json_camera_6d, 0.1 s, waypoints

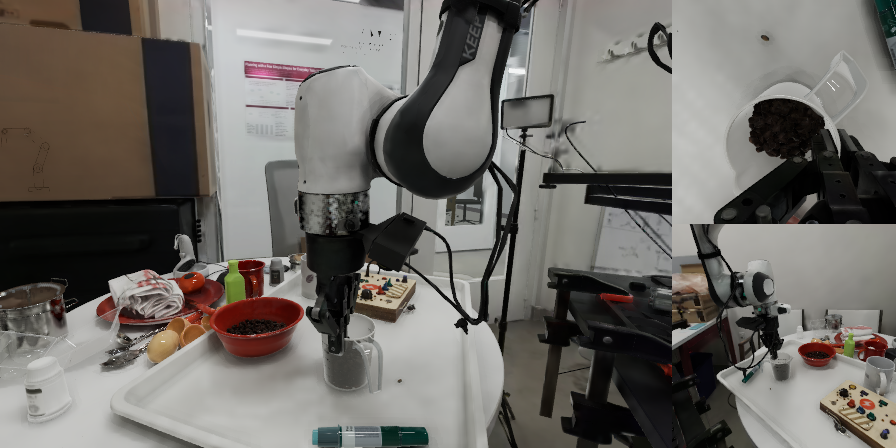R 2 164 445, 3 97 25, -40 24 -88, 4. Camera 322, 1 -98 -18
{"arm": {"position": [0.002, 0.164, 0.445], "rotation": [0.915, 0.075, -0.397, -0.402, 0.244, -0.882], "gripper": 0.004}}

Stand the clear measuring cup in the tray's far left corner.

{"arm": {"position": [-0.022, 0.143, 0.432], "rotation": [0.916, 0.076, -0.394, -0.401, 0.246, -0.883], "gripper": 0.000}}
